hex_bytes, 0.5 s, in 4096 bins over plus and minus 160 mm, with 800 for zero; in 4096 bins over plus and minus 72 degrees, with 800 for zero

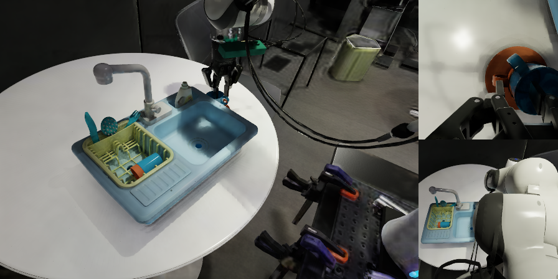R 87 479 700, 5 98 -21, -90 -4 -44, 32. Camera 547, 7 70 71, 99 -10 0

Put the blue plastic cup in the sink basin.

80280080480280C7FAFE9
